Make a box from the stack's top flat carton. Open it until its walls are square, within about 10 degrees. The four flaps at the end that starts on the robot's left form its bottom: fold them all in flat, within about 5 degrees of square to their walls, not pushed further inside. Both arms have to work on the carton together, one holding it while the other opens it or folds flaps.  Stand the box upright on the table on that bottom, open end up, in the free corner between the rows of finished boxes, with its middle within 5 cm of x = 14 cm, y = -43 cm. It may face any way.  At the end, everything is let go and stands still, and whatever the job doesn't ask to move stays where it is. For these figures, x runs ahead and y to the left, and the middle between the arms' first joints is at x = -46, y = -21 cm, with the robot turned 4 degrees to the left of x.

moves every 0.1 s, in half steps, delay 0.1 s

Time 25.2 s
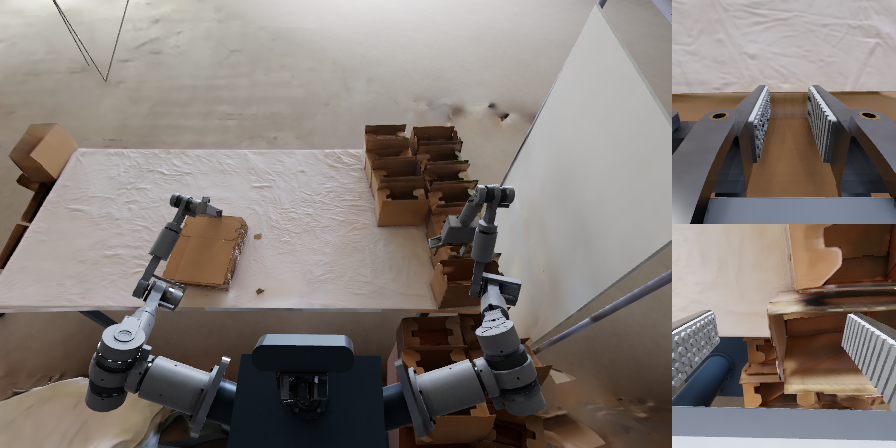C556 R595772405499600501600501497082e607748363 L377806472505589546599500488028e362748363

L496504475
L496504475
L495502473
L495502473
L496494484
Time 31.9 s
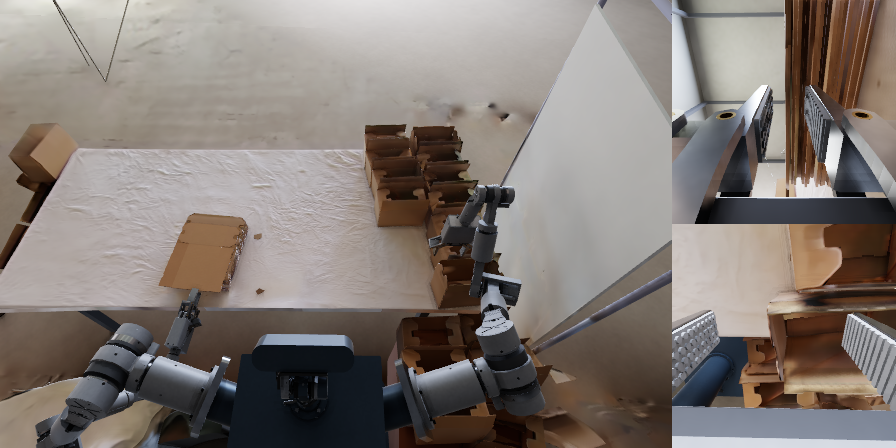C556 R595772405499600501600501497082e607748363 L375808391513500599500600500020e329753275

L504502529
L502500517500500500480
L500498504500500500480
L500500500500498500489
hold
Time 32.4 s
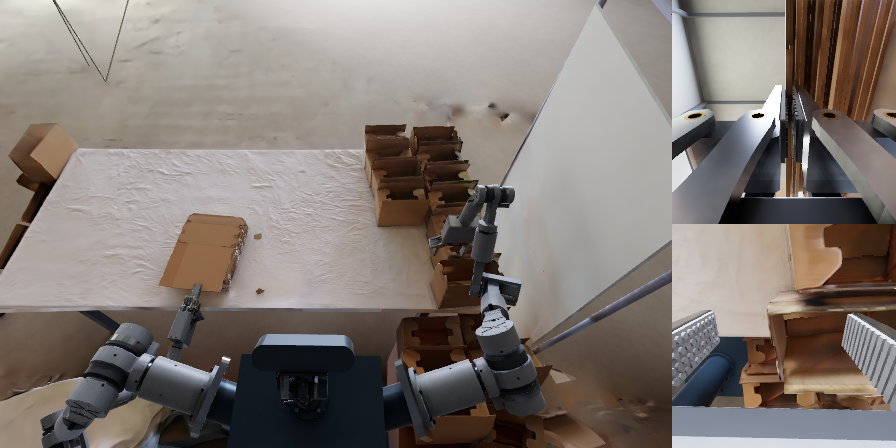C556 R595772405499600501600501497082e607748363 L375808395512500599500600500003e330755278

hold
hold
L529470508
L555440515498496501497
L574434518496494500497
L585440522495492498497
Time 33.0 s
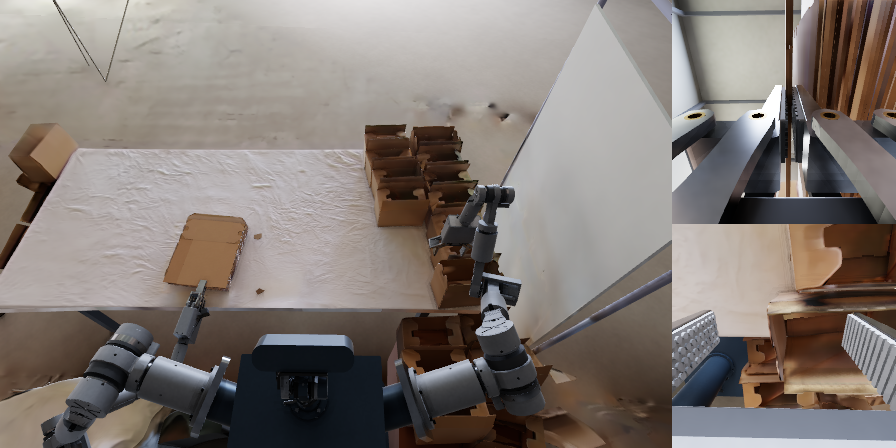C556 R595772405499600501600501497082e607748363 L385799398510502600498600498003e332756275

L551464512498494496497
L513488503e505506506
Le492498511
hold
hold
